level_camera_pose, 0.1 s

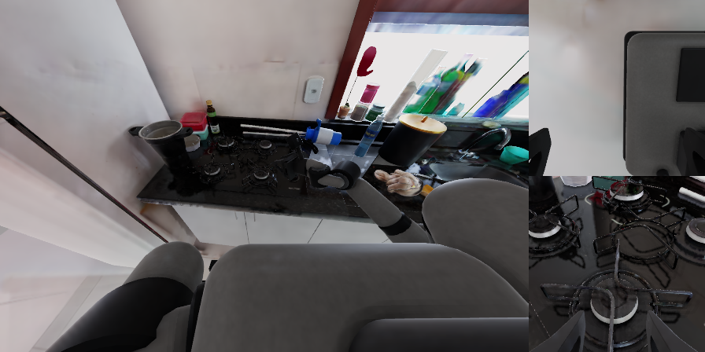R 63 369 438, -64 38 66, 72 1 69, 40. L -205 850 102, -1 98 18, 100 1 1, 89. Base. Camera 526, 1 72 70, 100 -2 0
R516592360436538566572501569040 L449713276499598518600501501089 B500500500

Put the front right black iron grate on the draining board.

R517598358441550564573500568040
